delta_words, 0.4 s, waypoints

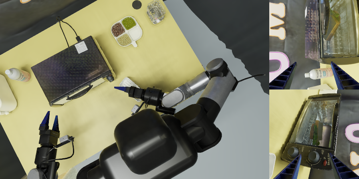R -86 1177 93, -93 34 15, -33 -94 6, 59. L -397 1100 -42, 8 30 95, 16 94 -31, 74. Camera 1347, 0 100 8, 100 0 0

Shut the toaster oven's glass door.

done
